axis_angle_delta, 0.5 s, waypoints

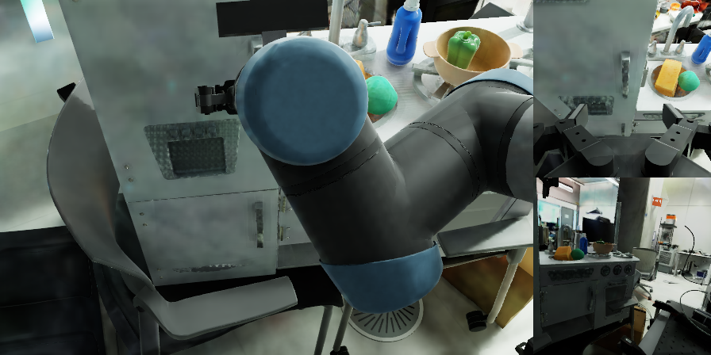R 655 209 309, 70 -24 -67, -32 -95 0, 85. Camera 248 402 725, 56 -27 -78, -43 -90 0

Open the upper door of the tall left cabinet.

position: 5.9 -2.4 -5.8; rotation: -0.31 -0.95 -0.03 9.6; gripper: 5.6
